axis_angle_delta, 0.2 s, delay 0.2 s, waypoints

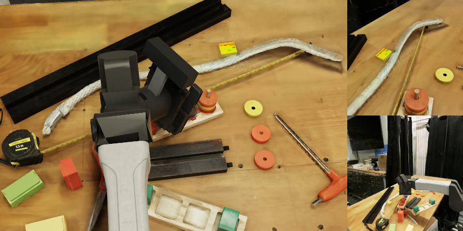R 622 25 56, 68 -58 -44, -67 -74 -6, 48. Camera 150 -1 777, 52 5 -85, 9 -100 0

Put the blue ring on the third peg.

position: 0.0 -0.3 -1.4; rotation: -0.29 0.96 0.04 2.2; gripper: 4.9
